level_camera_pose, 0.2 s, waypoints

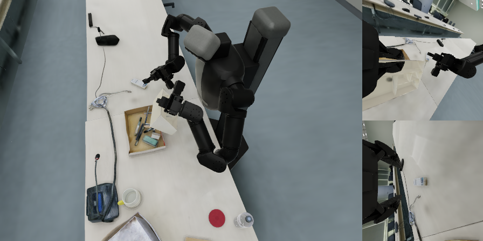R -262 1072 1047, -67 62 42, -53 0 -85, 92. L -126 924 700, -39 68 62, 83 56 -9, 3. Camera 1208, 0 85 53, 100 0 0
R435768512433562542447500415092 L468731425461568562583556491003

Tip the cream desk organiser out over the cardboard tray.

L478741419483573566596528494000
